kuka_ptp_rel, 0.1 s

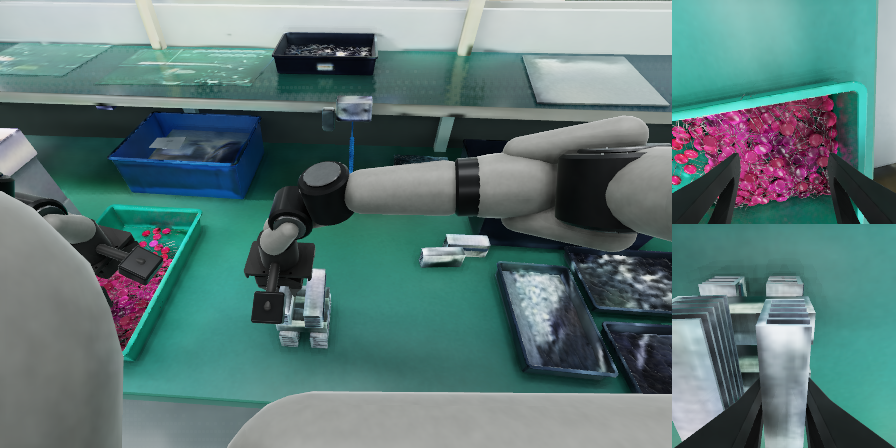R joints -60 4 -80 -88 -33 -9 -77, 386 151 121, 0 0 -100, 5 100 0, 24. L joints -67 83 -85 -93 -9 -12 -53, 371 427 147, -1 1 -100, -97 25 1, 56. Torso joints 608. Base. Camera 65 61 614, 70 1 -72, 1 -100 0

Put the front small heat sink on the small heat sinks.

R: GRIP(12.5)
L: GRIP(56.5)
